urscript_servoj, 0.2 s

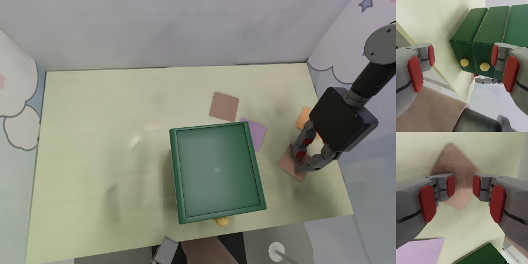R joints -35 101 -120 28 32 -106 -60, 315 -329 21, -45 4 -89, -88 11 45, 39. L joints -94 -93 -74 -92 27 147 121, 139 136 91, 75 -50 -44, 36 -24 90, 106. Camera 285 102 629, 26 -14 -95, -11 -99 12
servoj([-0.6034, 1.7690, -2.0901, 0.4896, 0.5503, -1.8522, -1.0418]) # right
rq_move(162) # right
servoj([-1.6408, -1.6316, -1.2869, -1.6106, 0.4798, 2.5669, 2.1195]) # left
rq_move(0) # left

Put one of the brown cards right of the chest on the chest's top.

servoj([-0.6310, 1.7751, -2.0514, 0.5375, 0.5503, -1.8848, -0.9680]) # right
rq_move(164) # right
servoj([-1.6374, -1.6319, -1.2855, -1.6114, 0.4809, 2.5626, 2.1176]) # left
rq_move(1) # left
